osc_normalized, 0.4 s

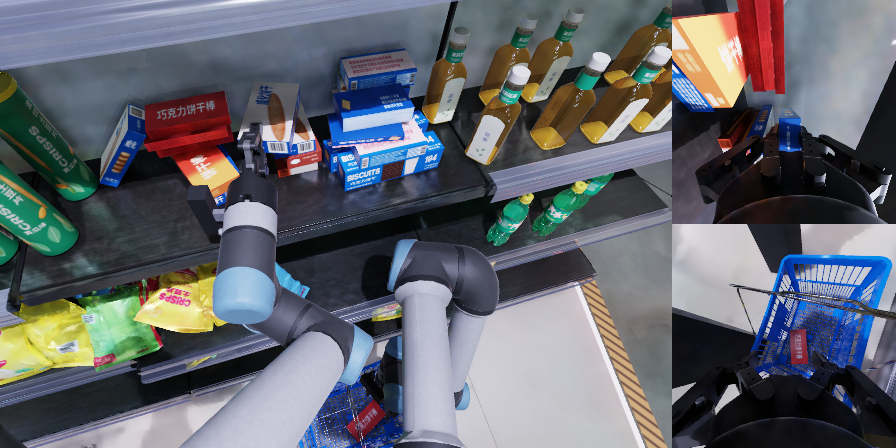R 249 -182 301, -37 27 -89, 90 36 -26, 85. L 623 -6 1190, 97 -23 0, 0 0 100, 25. Camera 159 -6 1631, 51 -15 -85, -28 -96 0

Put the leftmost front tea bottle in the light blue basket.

[0.002, -0.025, 0.096, 0.051, -0.024, -0.109, -0.94, -0.105, 0.036, 0.009, -0.035, 0.010, -0.125, 0.41]
